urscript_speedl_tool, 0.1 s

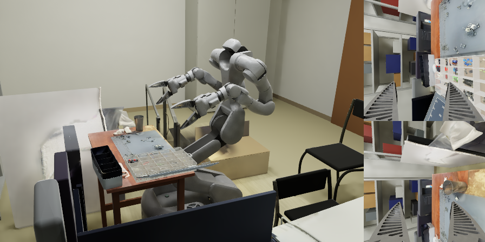R -185 568 2057, -87 38 -32, 34 93 15, 119. L -25 564 1596, -88 37 -30, 35 93 12, 119. Camera 809, 0 34 94, 100 0 0

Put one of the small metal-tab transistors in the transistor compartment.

speedl(in_tool([0.000, 0.000, 0.000, 0.00, 0.00, 0.00]), a=5) # right
rq_move(2) # right
speedl(in_tool([0.013, 0.035, 0.060, -0.61, 0.21, 0.31]), a=5) # left
rq_move(3) # left
